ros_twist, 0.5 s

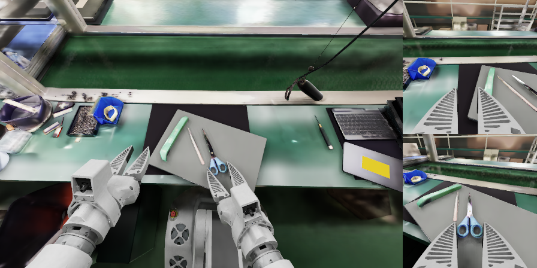R 281 38 50, 79 32 -53, 38 -93 1, 56. L 305 283 108, 85 0 -53, 0 -100 0, 42. Base. Camera 144 77 554, 46 5 -89, 7 -100 -1

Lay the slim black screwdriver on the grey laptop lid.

right_twist: {linear: {x: -0.004, y: 0.001, z: -0.015}, angular: {x: 0.00, y: 0.01, z: 0.00}}
right_gripper: {position: 0.072}
left_twist: {linear: {x: 0.000, y: 0.000, z: 0.000}, angular: {x: 0.00, y: 0.00, z: 0.00}}
left_gripper: {position: 0.041}
cmd_vel: {linear: {x: 0.000, y: 0.000}, angular: {z: 0.000}}
